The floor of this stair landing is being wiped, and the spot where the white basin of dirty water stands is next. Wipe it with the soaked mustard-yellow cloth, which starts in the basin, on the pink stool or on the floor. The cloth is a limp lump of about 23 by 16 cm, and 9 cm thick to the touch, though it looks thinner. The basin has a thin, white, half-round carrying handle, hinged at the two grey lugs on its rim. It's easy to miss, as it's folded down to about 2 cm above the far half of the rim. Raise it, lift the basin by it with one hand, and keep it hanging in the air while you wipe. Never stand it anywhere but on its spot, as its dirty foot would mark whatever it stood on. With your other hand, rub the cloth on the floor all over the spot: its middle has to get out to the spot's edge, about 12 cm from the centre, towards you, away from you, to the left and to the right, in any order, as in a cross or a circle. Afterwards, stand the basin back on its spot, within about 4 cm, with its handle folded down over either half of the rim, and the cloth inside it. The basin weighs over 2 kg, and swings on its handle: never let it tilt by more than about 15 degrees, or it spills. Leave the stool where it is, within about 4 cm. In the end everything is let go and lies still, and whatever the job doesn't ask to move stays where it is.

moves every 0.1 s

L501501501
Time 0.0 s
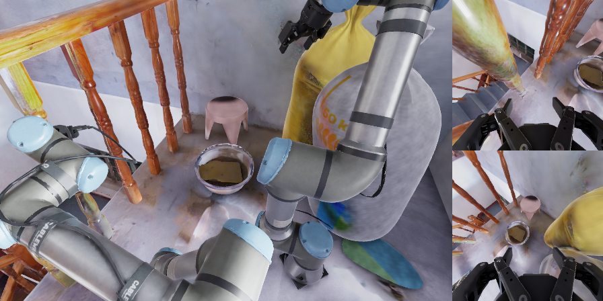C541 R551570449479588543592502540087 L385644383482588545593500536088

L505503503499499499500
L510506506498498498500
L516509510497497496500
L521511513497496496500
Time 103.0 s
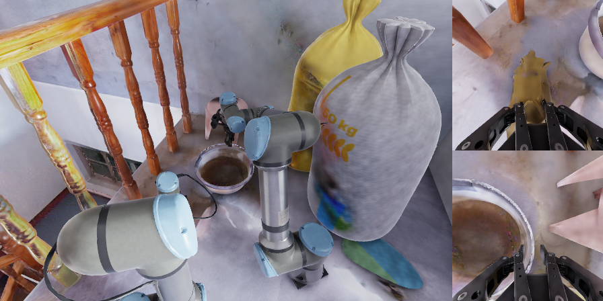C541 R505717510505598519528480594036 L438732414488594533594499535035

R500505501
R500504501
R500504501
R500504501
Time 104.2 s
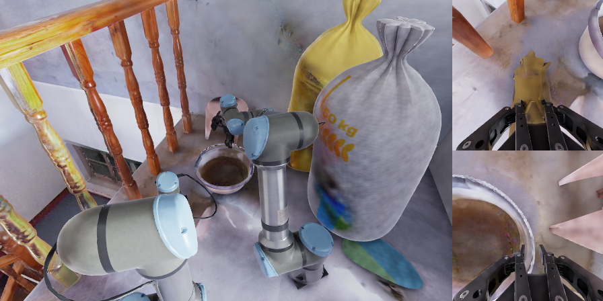C541 R505720511505598519528480594034 L438732414488594533594499535034

R501503501
R501503500
R500502500
hold
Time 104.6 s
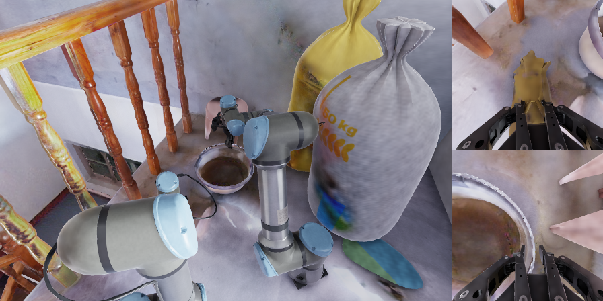C541 R506721511505598519528480594034 L438732414488594533594499535033

R499501500500500500465
R500500500500500500465
R500500500500500500467
R500500500500500500483
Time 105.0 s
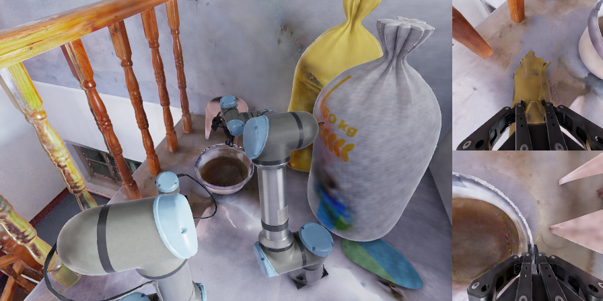C541 R506721511506598519528480594008 L438732414488594533594499535033

R499500499500500500492
R499500499500500500492
R499500499500500500492
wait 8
R498480494505500498492
R496461490510500497492
R493447480514500496492
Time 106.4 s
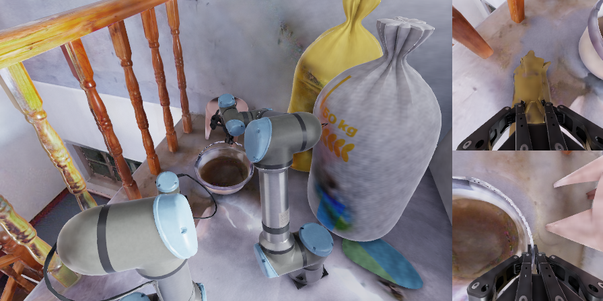C541 R505713509508596527527472592008 L438732414488594533594499535033

R491450476514500496492
R489454468514500496492
R488459464514500496492
R490472470511500497491
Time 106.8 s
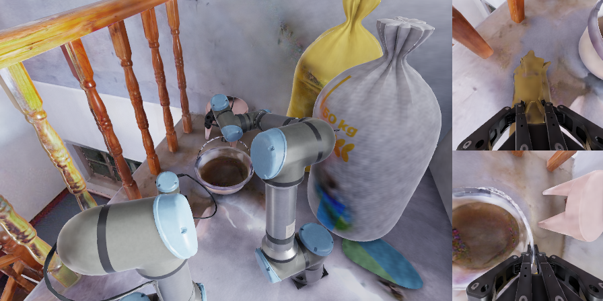C541 R502697498513589543526454585009 L438732414488594533594499535033

R492484478507500498491
R494492486504500499491
R494492484503500499491
R494493485504500499491
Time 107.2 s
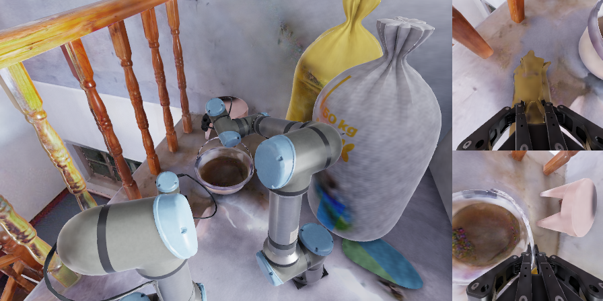C541 R500693493516586549525448582009 L438732414488594533594499535033

R494493484504499499491
R494494486504499500491
R494495485503499500491
R494496485503500499491
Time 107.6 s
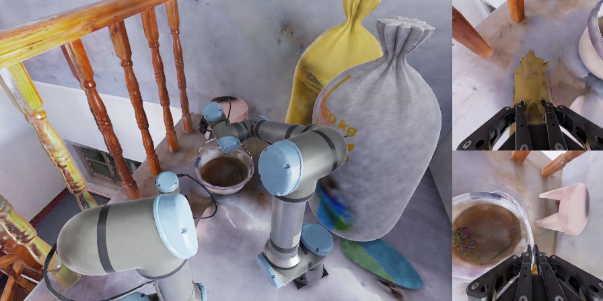C541 R499691488516583554524444579009 L438732414488594533594499535033

R493496483504500499491
R493497483504500499491
R493497483504500499491
R493498483503500499491
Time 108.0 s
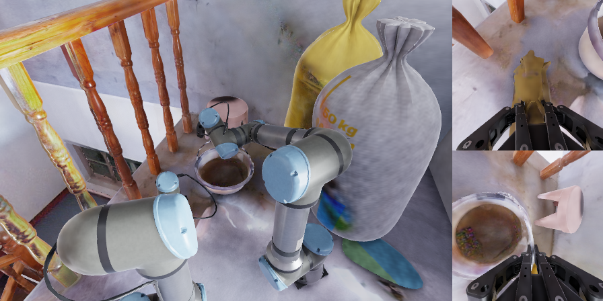C541 R497689483518579558523439576009 L438732414488594533594499535033

R495499488
R495500488502499500491
R494500487503499499491
R494500485503499499491
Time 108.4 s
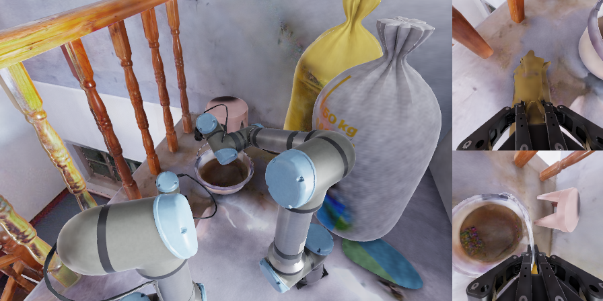C541 R496688479519577561522437574009 L438732414488594533594499535033

R496503493502500500514
R499505500500500501507
R500508504500500501507
R502508506
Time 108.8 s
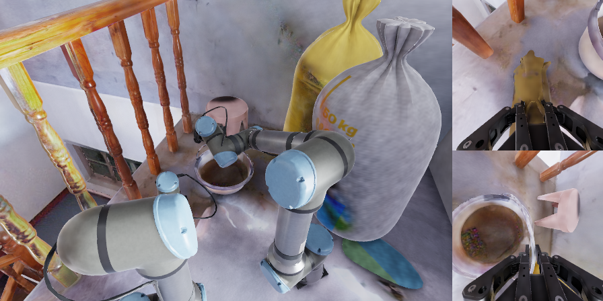C541 R496690478518577562522436573016 L438732414488594533594499535033

R501505504500500500483
R501502502500500500484
R500500500500500500485
R500499501500500500491
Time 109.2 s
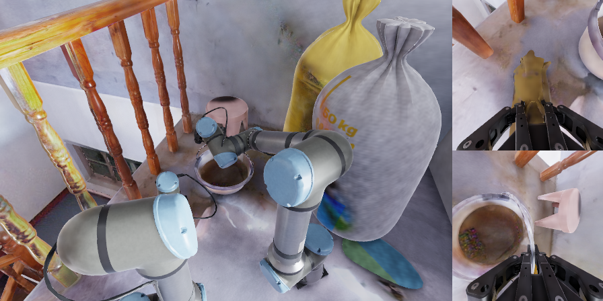C541 R496691479518577562522436573009 L438732414488594533594499535033

R500499500500500500491
R500499500500500500491
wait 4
R500496500
R500493500
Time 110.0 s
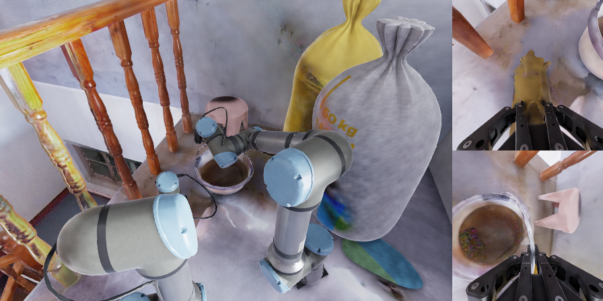C541 R496691479519577561522436574009 L438732414488594533594499535032

R500484500
R500475502
R500461502
R500456502
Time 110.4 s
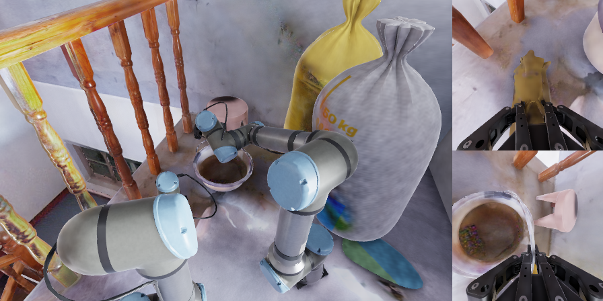C541 R496683478519577561522436574009 L438732414488594533594499535032

R503448504
R506446506
R510444509
R511445510
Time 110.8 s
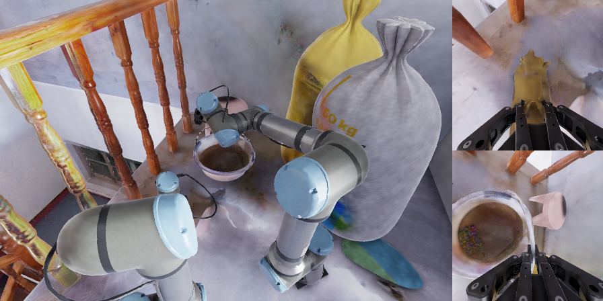C541 R498665480519577561522436574009 L438732414488594533594499535032

R514446512
R515446512
R516447513
R516447513
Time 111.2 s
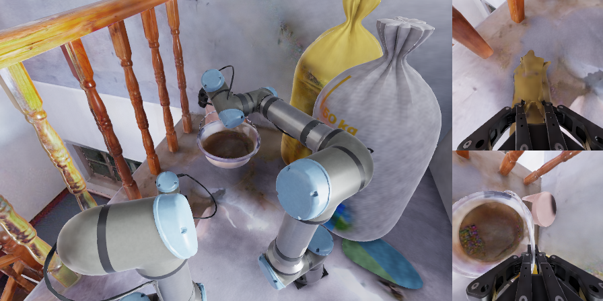C541 R503647485519577561522436574009 L438732414488594533594499535032

R517447513
R517447513
R517447513
R516448513
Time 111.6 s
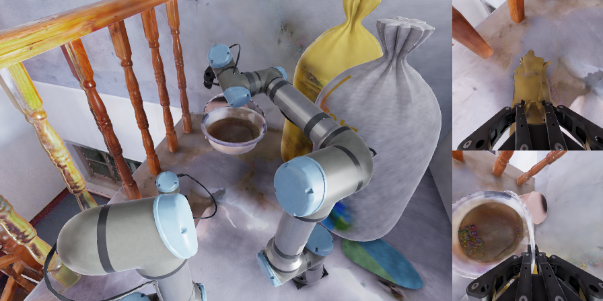C541 R509629489519577561522436574009 L438732414488594533594499535032

R516449513
R516450513
R517449513
R517449513
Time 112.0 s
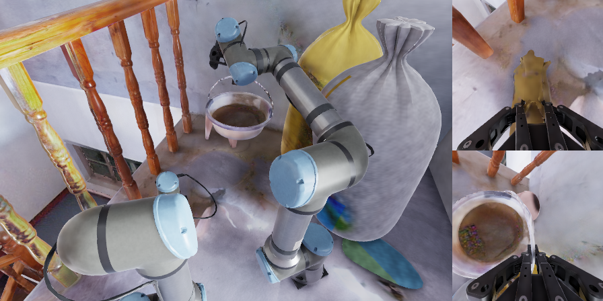C541 R515612494518577561522436574009 L438732414488594533594499535032

R517449513
R517450513
R517450513
R516450514
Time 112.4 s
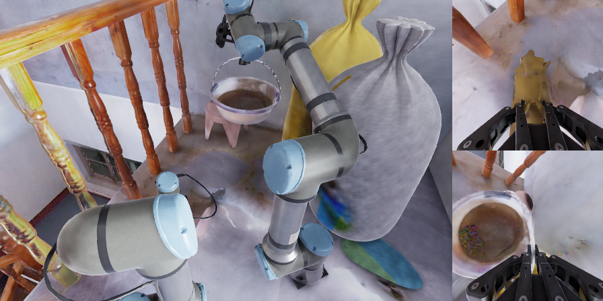C541 R521594499518577561522436574009 L438732414488594533594499535032

R515452513
R514456512
R512464509
R510470507
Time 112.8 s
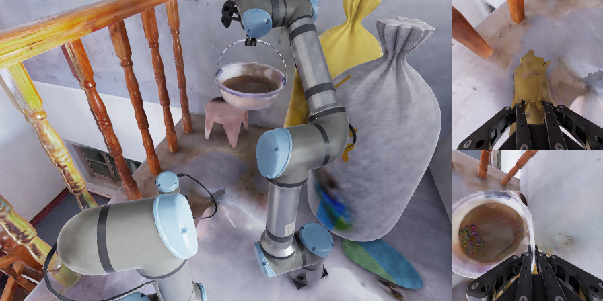C541 R526580503518577561522436574009 L438732414488594533594499535032

R507480504
R505485503
R502493501
R501495501
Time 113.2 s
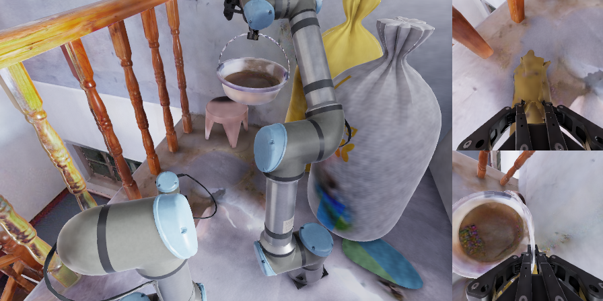C541 R527575504518577561522436574009 L438732414488594533594499535032

R501498500
R501498500
R501497500
R501496499
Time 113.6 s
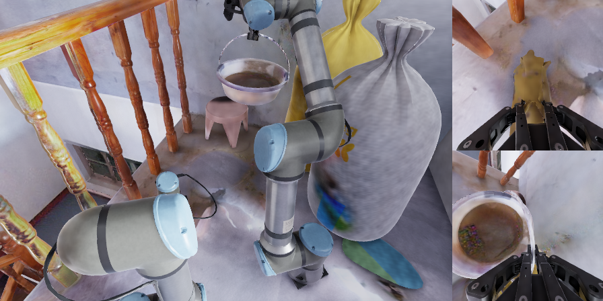C541 R527576504518577561522436574009 L438732414488594533594499535032

R501496499
hold
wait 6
L504500505
L507501510
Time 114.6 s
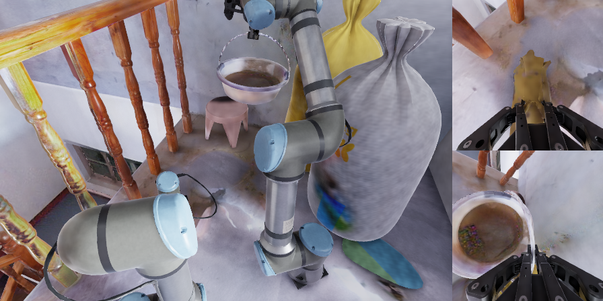C541 R528575504518577562522436573009 L439732415488594533594499535032

L509502514500499500490
L509503514
L509503515
L510502514500500499490
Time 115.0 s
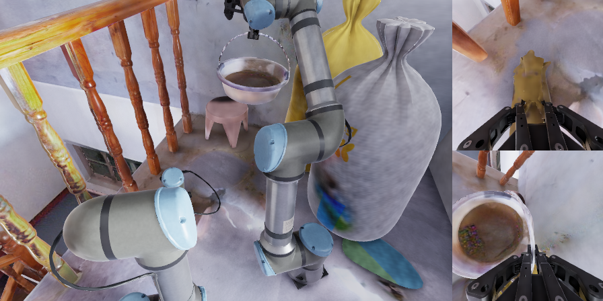C541 R528575504518577562522436573009 L442733420488594533593499536032

L510502514
L510501513
L510502513500500499490
L510502512
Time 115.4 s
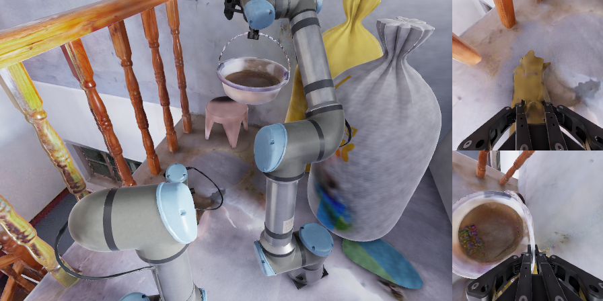C541 R528575504518577562522436573009 L445733425489594533593498536032

L510502513
L510501513500499499490
L510501513
L510501513
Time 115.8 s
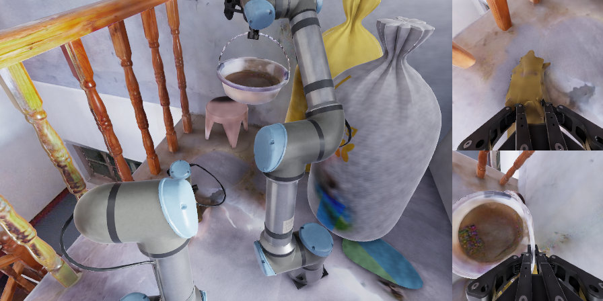C541 R528575504518577562522436573009 L449733430489594533593497537032

L510502514
L509502513
L509501513
L509501513
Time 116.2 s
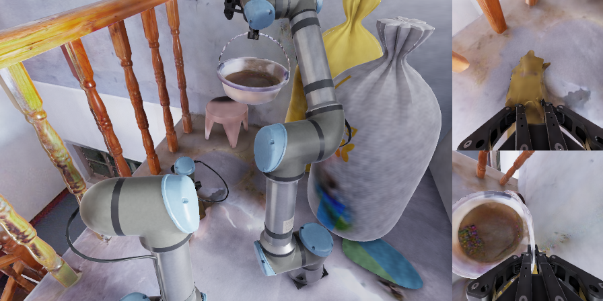C541 R528575504518577562522436573009 L452733435489594533593497537032

L509501514499499500490
L509501514
L509501514
L509501513
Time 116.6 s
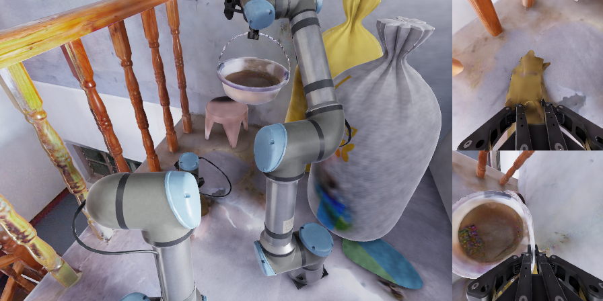C541 R528575504518577562522436573009 L455733440489594533592497538032

L508501514
L508501513500499500490
L507502514
L506502515
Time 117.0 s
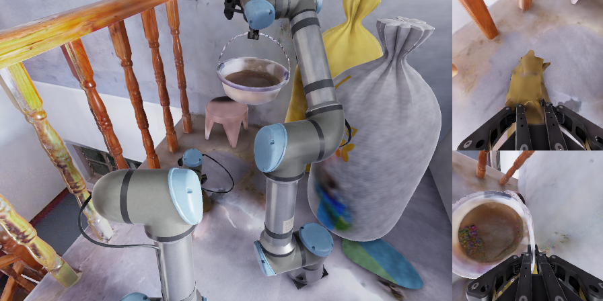C541 R528575504518577562522436573009 L458733445489594533592497539032

L505501516500499500490
L504501515
L504501515
L504502516
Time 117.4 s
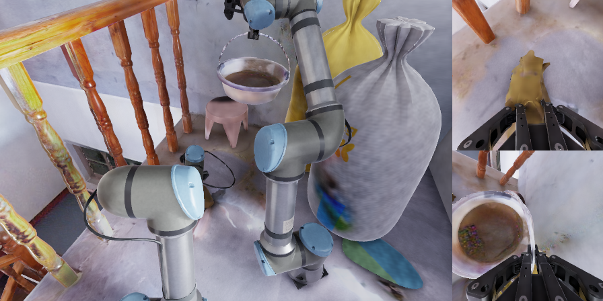C541 R528575504518577562522436573009 L459733451488594533592497540032

L505502516499499500490
L505502515
L503502515500498500490
L500502515
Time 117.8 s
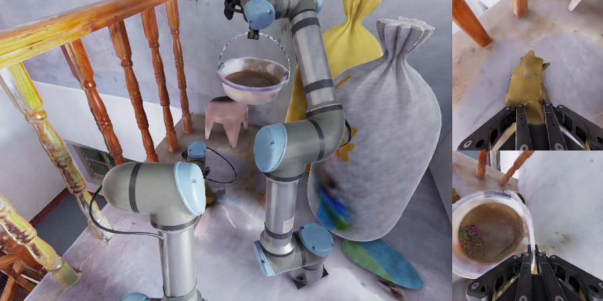C541 R528575504518577562522436573009 L460733457488594533591497541032

L499502516
L499501516499499500490
L498501516
L498501515499498500490
